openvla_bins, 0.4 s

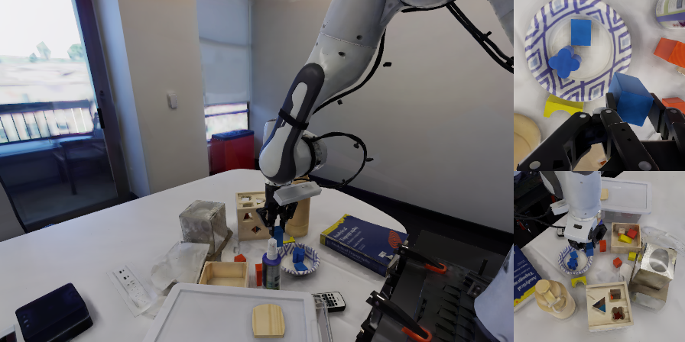R 63 185 774, 2 94 34, -87 18 -45, 35. Camera 590, -1 -93 -36

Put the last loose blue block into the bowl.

137 169 147 128 120 126 0
